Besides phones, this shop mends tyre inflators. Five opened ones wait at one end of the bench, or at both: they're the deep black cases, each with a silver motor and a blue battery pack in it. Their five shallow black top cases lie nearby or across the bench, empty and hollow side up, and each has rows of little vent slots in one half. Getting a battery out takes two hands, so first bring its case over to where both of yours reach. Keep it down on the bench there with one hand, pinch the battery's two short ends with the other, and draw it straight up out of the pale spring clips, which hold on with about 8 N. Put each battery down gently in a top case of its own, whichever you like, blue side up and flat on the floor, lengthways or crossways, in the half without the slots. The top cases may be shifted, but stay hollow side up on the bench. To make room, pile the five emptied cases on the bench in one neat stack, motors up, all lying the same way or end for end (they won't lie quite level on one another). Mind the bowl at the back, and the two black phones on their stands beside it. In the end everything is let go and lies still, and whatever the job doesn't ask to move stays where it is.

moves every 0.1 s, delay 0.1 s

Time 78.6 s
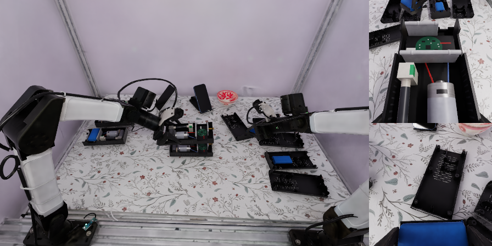C542 R571637398459568561583500556073 L493629382584554503497509400084

R534487532506516500490 L506496519503497499490
R534485533507516500490 L504494515503498499490
R540486537507518501490 L504491514504498498490
R534486532507516500490 L504491514504498498490
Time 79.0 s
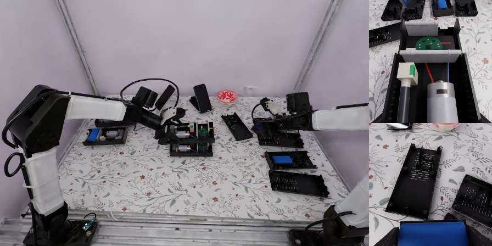C542 R581638405468568566590499544073 L494631383583555503498508400084

R536487531506516500490 L504491515505498498490
R536486532506516500490 L504492513504498498490
R542486537507518500490 L503494510503499499490
R536486531507516500490 L503496506
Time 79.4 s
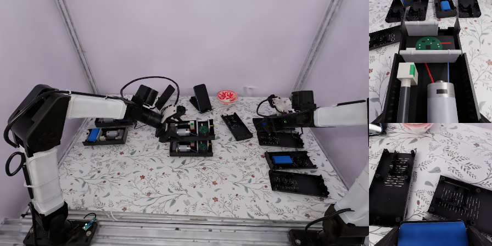C542 R589639411476568569594499534073 L495629386584554505499510401084

R537487530506516500490 L502497503
R537486530506516500490 L501499501
R541485535507518499490
R536485529507516499490
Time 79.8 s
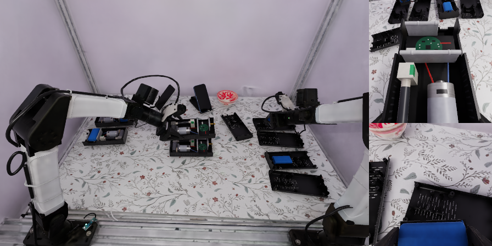C542 R599640419485567573598499521073 L495629387584554506499511401084

R534489525506515499490
R529491523506513499490
R528492524506512499490
R527492523507512499490
